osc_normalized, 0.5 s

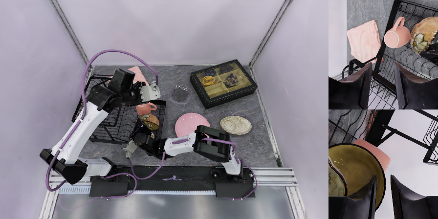R 243 162 129, 76 55 -34, 8 44 89, 23. L 289 149 307, 55 -40 -74, -83 -18 -52, 35. Camera -161 11 969, 50 2 -87, 1 -100 -2

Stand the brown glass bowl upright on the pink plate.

[-0.006, 0.000, 0.001, 0.000, 0.003, 0.006, 0.76, 0.000, 0.000, 0.000, 0.000, 0.000, 0.000, 0.16]
